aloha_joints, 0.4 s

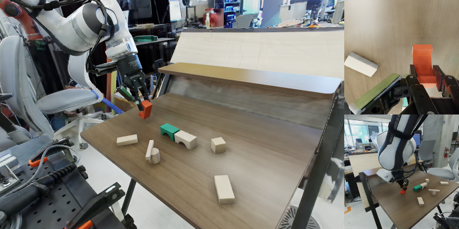R joints 44 43 -27 -106 -1 141 109, 604 136 71, 3 -32 -95, 100 8 0, 30. Camera 283 -398 334, 57 69 -45, 74 -67 -10
[0.761, 0.757, -0.480, -1.848, -0.018, 2.458, 1.896, 0.34]

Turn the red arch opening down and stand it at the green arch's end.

[0.920, 0.950, -0.615, -1.673, -0.155, 2.220, 2.116, 0.00]
